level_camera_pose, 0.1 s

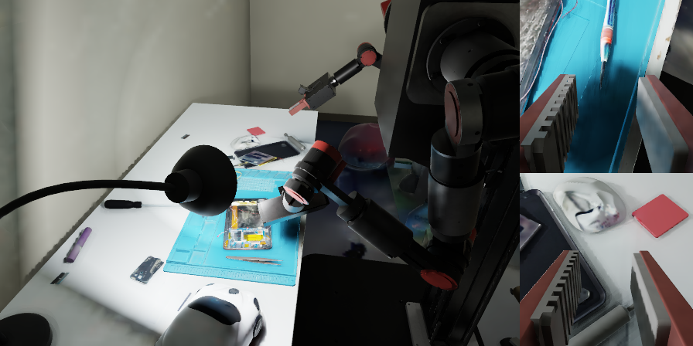R 117 483 1180, -76 64 11, 15 1 99, 23. L 71 548 692, 3 71 71, 96 -22 19, 26. Camera 608, 0 53 85, 100 0 0
R529621545424564511515501599023 L518637423503571571596478519026

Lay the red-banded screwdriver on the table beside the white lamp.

R529621545424564511515501599022 L518639432503578562598484515024
